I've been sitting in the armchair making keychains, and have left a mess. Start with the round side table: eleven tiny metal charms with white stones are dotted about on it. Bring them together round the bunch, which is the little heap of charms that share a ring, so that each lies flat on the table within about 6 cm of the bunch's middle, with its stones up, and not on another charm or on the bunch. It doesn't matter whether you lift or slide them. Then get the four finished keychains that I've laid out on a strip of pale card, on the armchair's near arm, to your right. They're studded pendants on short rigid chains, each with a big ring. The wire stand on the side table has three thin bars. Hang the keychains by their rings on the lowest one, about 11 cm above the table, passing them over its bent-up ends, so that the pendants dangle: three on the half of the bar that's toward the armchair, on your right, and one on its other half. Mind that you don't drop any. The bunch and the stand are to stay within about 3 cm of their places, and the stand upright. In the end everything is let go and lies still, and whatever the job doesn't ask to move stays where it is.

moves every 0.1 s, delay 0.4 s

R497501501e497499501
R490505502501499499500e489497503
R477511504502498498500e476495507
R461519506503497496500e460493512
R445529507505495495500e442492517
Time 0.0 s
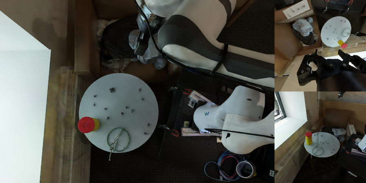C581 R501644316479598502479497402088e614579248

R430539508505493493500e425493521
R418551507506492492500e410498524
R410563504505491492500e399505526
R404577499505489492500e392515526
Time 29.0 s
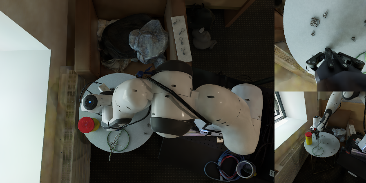C581 R447773266500600500568500427012e524621263

R507497548500521499490
R506500545499521499490
R504501544499521499490
R501501541499520499490
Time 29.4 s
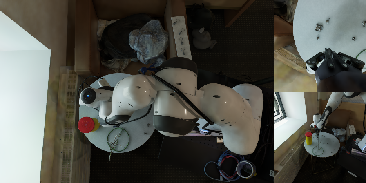C581 R447768276500600501559501419012e526618265

R499502537500518499490
R497503532500515499490
R496504522499511499490
R495510516499510499490
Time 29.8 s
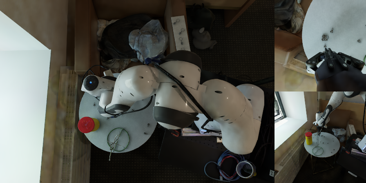C581 R449767289500600500543500410012e527618269

R495515512499510499490
R495518511500510499490
R494520510500509499490
R494519510500508499490
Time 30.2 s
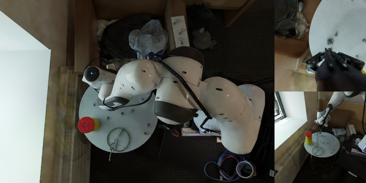C581 R450766297500600500533500406012e528618272

R493518508500506500490
R493518507500504500490
R493516505500504500490
R493516505500503500490
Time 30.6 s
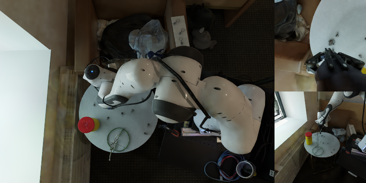C581 R450768298501600500527500404012e527620273

R492515505500503500490
R492514505500503501490
R492512505500503501490
R493511505500503501490
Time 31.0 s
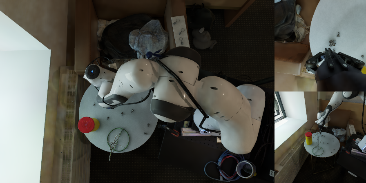C581 R451770299501600500526500404012e527621273

R493510505500503501490
R493510505500503501490
R493510505500503501490
R495508504
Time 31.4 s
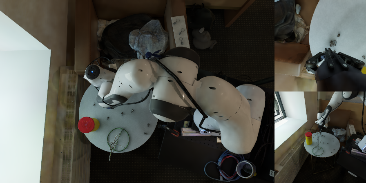C581 R450771299501600500526500403011e526623273

R497505502
R498501500
R499498498
R500497498
R502498498
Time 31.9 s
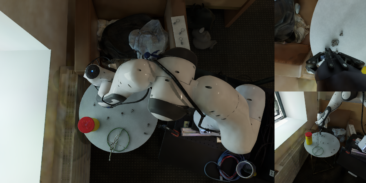C581 R449774300500600500523500403011e525625274

R502498499
R503498500
R503498500
R503498500
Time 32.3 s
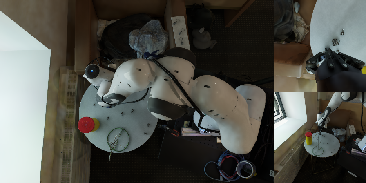C581 R448774300500600500523500403011e525626274

R503498500
R503498500
R503498500
R503498500
R503498500
R503498499
R502498499
R502498499
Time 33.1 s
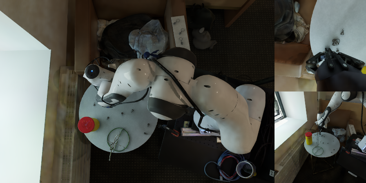C581 R448774300500600500523500403011e525626274

R501498499
R501498500
hold
hold
